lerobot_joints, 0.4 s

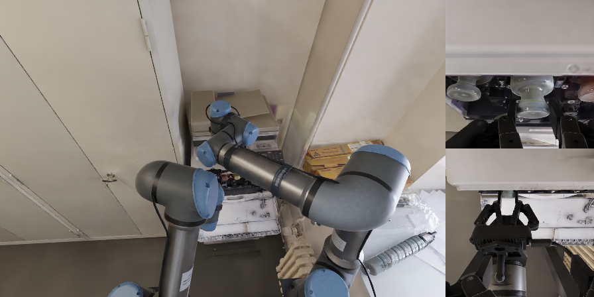R joints -47 -102 -90 -77 90 40, 506 -7 245, 0 0 -100, 5 -100 0, 80. L joints -111 -128 -125 26 107 -18, 560 35 18, 71 4 -71, 5 -100 0, 35. Camera -106 16 983, 69 -3 -72, -5 -100 0
{"right_j1.pos": -46.6, "right_j2.pos": -102.4, "right_j3.pos": -90.5, "right_j4.pos": -76.9, "right_j5.pos": 90.0, "right_j6.pos": 39.8, "right_grip.pos": 91, "left_j1.pos": -110.5, "left_j2.pos": -128.0, "left_j3.pos": -125.3, "left_j4.pos": 26.2, "left_j5.pos": 106.6, "left_j6.pos": -17.8, "left_grip.pos": 40}

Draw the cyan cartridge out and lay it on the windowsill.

{"right_j1.pos": -46.3, "right_j2.pos": -103.9, "right_j3.pos": -91.8, "right_j4.pos": -74.2, "right_j5.pos": 90.0, "right_j6.pos": 40.1, "right_grip.pos": 91, "left_j1.pos": -112.1, "left_j2.pos": -126.9, "left_j3.pos": -128.7, "left_j4.pos": 28.2, "left_j5.pos": 107.5, "left_j6.pos": -18.9, "left_grip.pos": 0}
